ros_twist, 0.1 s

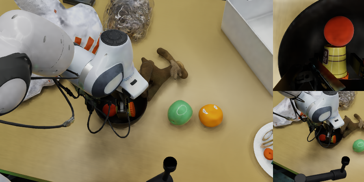R 441 -209 27, 2 -5 -100, 96 30 0, 56. Camera -236 -450 1124, 56 17 -81, 28 -96 0

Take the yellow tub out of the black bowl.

twist: {linear: {x: 0.000, y: 0.000, z: 0.000}, angular: {x: 0.00, y: 0.00, z: 0.00}}
gripper: {position: 0.052}
